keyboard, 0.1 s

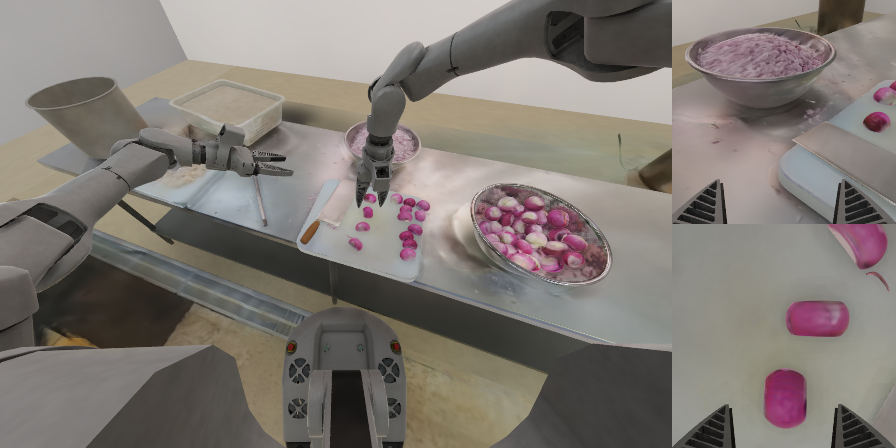R 112 542 477, 2 100 0, -100 2 -4, 65. L -180 467 587, 80 47 38, 43 0 -90, 75. Base. Head 0 54. Camera 626, -1 81 58, 100 1 0

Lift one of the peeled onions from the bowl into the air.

R> a2 r1
